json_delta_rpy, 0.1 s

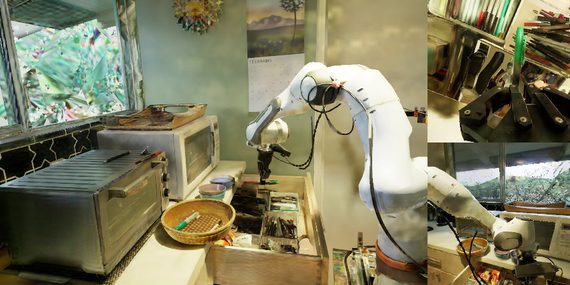R 456 -509 249, 9 -6 -99, -48 87 -9, 10. Camera 190 756 741, 36 -90 -22, -93 -36 -5

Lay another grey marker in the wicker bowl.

{"arm": {"position": {"x": 3.9, "y": 12.9, "z": 4.0}, "rotation": {"roll": -0.2, "pitch": -0.1, "yaw": 1.3}, "grip": 0.00}}
